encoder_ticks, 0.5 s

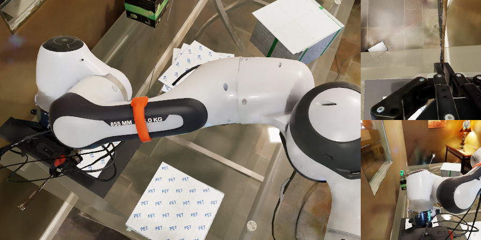R joints -21 77 74 -105 -53 117 102, 384 455 58, -40 25 -88, 52 86 1, 7. Camera 151 201 801, 45 -6 -89, -3 -100 6
1804,2925,2887,850,1441,3374,3208,7

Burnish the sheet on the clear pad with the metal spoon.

1689,2881,2938,772,1445,3342,3217,0
